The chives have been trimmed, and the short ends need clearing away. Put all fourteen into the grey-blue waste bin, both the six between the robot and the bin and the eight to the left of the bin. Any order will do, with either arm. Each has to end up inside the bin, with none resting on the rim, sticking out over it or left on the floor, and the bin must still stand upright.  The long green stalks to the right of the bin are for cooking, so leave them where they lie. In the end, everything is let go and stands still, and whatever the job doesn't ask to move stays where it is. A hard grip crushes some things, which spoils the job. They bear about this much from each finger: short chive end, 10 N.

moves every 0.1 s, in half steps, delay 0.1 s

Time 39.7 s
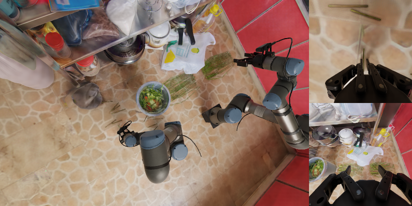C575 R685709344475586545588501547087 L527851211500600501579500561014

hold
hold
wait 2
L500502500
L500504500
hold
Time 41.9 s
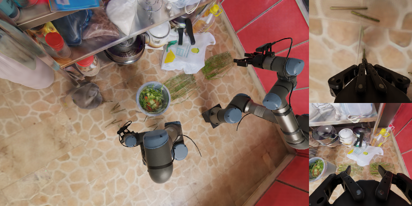C575 R685709344475586545588501547087 L527849211500600501579500561003

hold
hold
L501492502
L502484506
L503468514
L505458519
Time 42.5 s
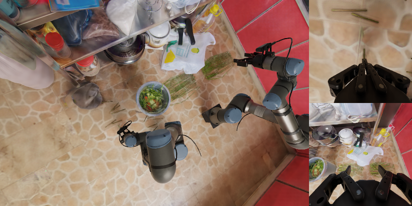C575 R685709344475586545588501547087 L527846212500600501579500561003

L503456520
L503464520
L502480512
L500490506
hold
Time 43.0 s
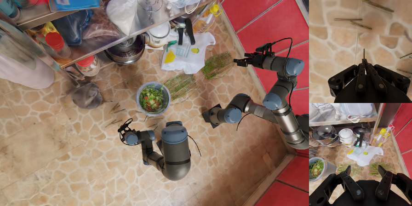C575 R685709344475586545588501547087 L528839215500600501579500561003

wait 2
L503484508
L506468517
L513424540
L518394555
L523368568
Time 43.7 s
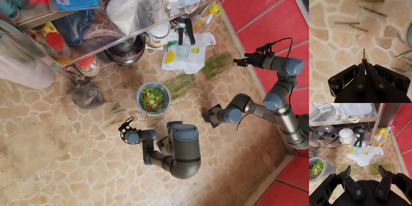C575 R685709344475586545588501547087 L530828221500600501579500561003

L526368569
L527366573
L528366575
L530368581
L532370582
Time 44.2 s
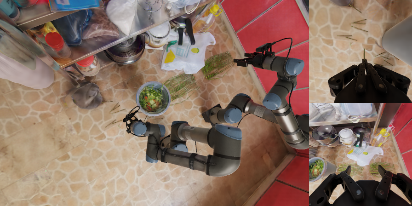C575 R685709344475586545588501547087 L536798238500600501579500561003

L537378589
L543384593
L553412604
L563432607
L569482600
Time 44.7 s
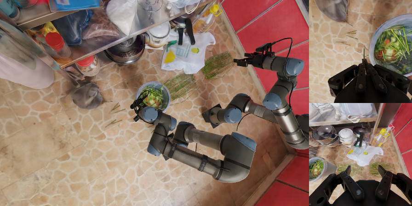C575 R685709344475586545588501547087 L547775259500600501579500561003

L571514589
L563560560
L554578536
L533574509
L519552499
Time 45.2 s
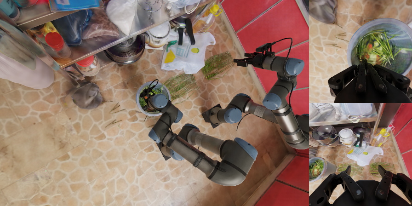C575 R685709344475586545588501547087 L559784272500600501579500561003

L505524496
L503510497
hold
hold
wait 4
L500502500500500500514
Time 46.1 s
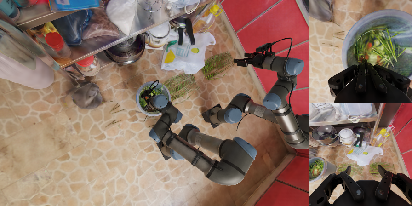C575 R685709344475586545588501547087 L561788272500600501579500561003

L500500500500500500511
L500500500500500500510
hold
hold
hold
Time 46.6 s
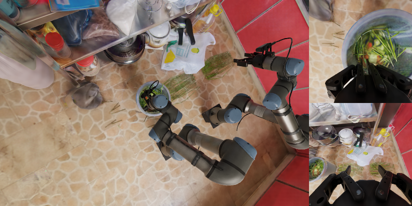C575 R685709344475586545588501547087 L561788272500600501579500561014

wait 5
L492484503
L484468504
L451440501500486500500
L426426495499472498500
L396440485499450498500
L387468476499442498500
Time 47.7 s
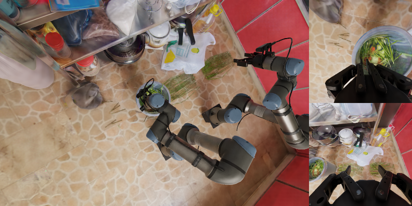C575 R685709344475586545588501547087 L549776271500600500569500572014

L386520469499434498500
L392552472501434497500
L410598476501434497500
L422620480500438500500
L439640484498442501500
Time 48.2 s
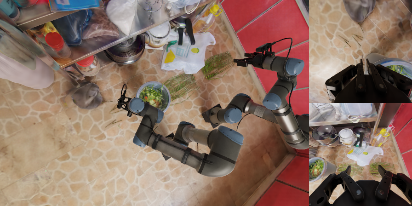C575 R685709344475586545588501547087 L527786266501600501529499596014

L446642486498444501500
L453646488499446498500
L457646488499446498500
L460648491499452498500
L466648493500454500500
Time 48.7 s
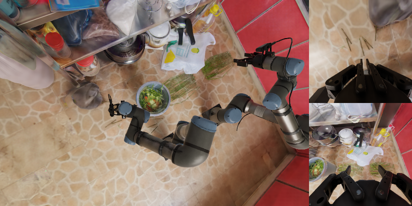C575 R685709344475586545588501547087 L515818263500600500487500599014

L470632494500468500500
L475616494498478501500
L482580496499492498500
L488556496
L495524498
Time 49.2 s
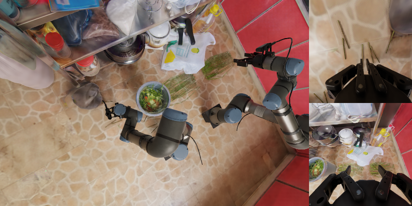C575 R685709344475586545588501547087 L508843262500600500467500595014

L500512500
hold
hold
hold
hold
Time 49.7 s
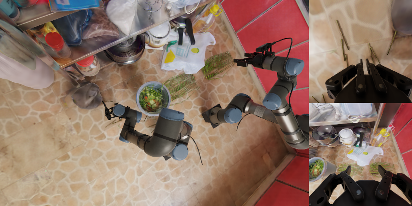C575 R685709344475586545588501547087 L508845262500600500467500594014

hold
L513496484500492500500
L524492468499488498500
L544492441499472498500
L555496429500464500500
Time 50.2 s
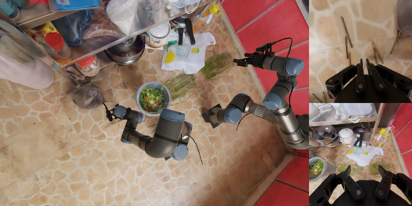C575 R685709344475586545588501547087 L511845258501600500462500593014

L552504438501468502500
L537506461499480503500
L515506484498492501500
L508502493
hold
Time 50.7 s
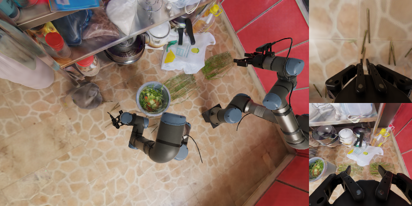C575 R685709344475586545588501547087 L520846248500600500447501585014

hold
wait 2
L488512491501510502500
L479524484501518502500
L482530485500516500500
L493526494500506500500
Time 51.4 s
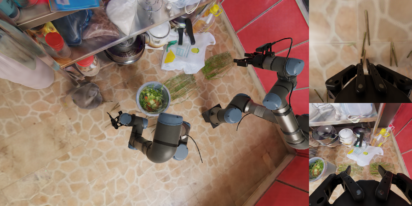C575 R685709344475586545588501547087 L517849246500600500453500588014

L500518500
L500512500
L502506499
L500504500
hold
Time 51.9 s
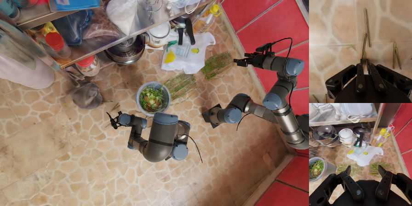C575 R685709344475586545588501547087 L517851246500600500453500588014

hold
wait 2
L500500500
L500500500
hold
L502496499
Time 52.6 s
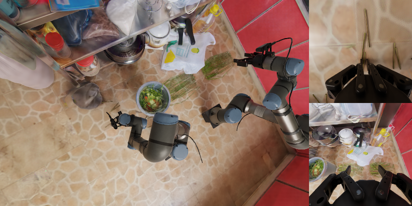C575 R685709344475586545588501547087 L517850246500600500453500588014

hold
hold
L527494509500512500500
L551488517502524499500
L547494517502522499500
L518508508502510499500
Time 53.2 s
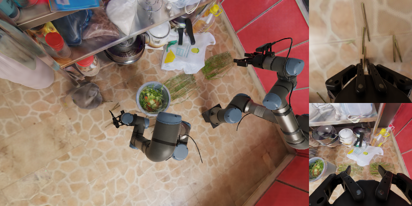C575 R685709344475586545588501547087 L522849248500600500461500592014

L500516500
L500514500
L500506500
hold
hold
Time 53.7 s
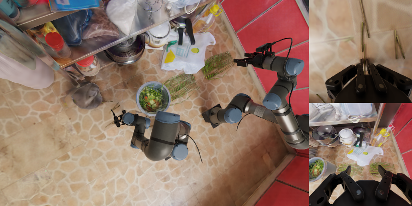C575 R685709344475586545588501547087 L524851249500600500463500593014

hold
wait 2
L500502500500500500489
L500504500500500500489
L500502500500500500489
hold
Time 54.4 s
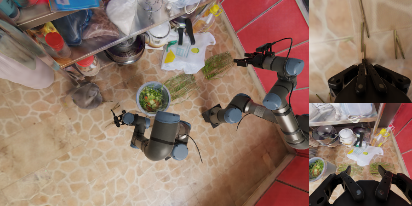C575 R685709344475586545588501547087 L523851249500600501463499593003

L506492498
L504492499
L503476497
L499472498
L503458490
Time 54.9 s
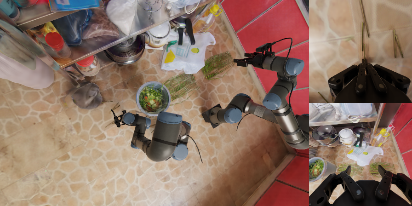C575 R685709344475586545588501547087 L524849249500600501463500593003

L505448485
L506448483
L505456485
L503478490
L502490495
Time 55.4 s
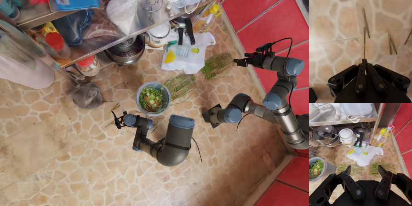C575 R685709344475586545588501547087 L525838246500600501463500593003

hold
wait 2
L500484496
L502468495
L510422486
L517390481
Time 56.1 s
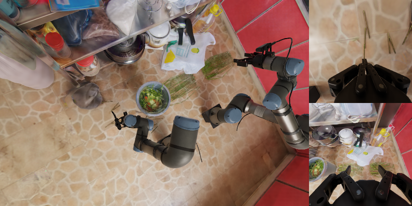C575 R685709344475586545588501547087 L526833245501600500463500593003

L521358475
L521354477
L521350482
L524352485
L534354500
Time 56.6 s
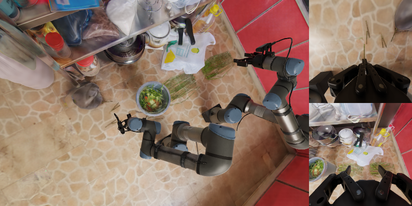C575 R685709344475586545588501547087 L531801240500600500463500593003

L544356509
L559370538
L569382554
L582412583
L586434596
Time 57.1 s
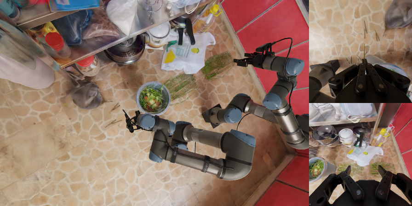C575 R685709344475586545588501547087 L543775247500600500463500593003

L589478614
L585504620
L572544621
L559562619
L536578598
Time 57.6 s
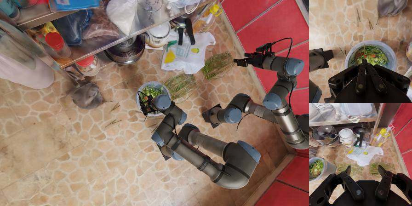C575 R685709344475586545588501547087 L561774272500600501463499593003

L521582582
L503564548
L501546532
L498520511
L500510506
